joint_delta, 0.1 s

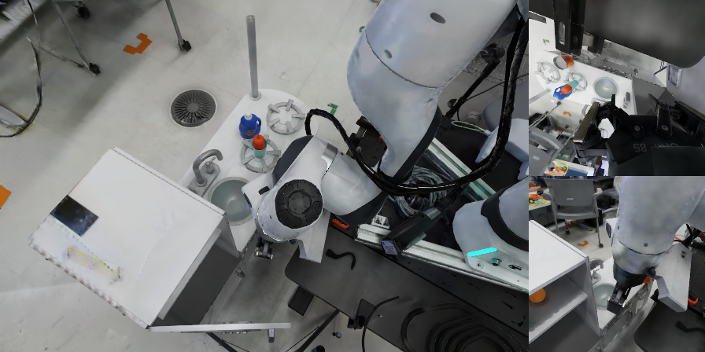R joints 9 31 17 -135 -72 163 72, 415 258 256, 20 -5 -98, -36 93 -12, 72. Camera 296 435 1062, 22 -33 -92, -83 -56 0

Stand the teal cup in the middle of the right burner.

R377509517506629508322499
